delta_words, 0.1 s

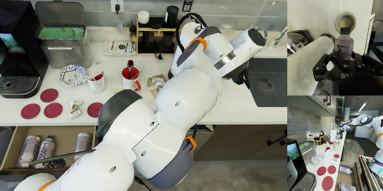R 302 681 569, -19 94 28, -21 24 -95, 63. Camera 1047, 4 82 56, 100 -5 0

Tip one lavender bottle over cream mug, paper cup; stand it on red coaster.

R right 3 down 16 away 3 cw 1 close 40
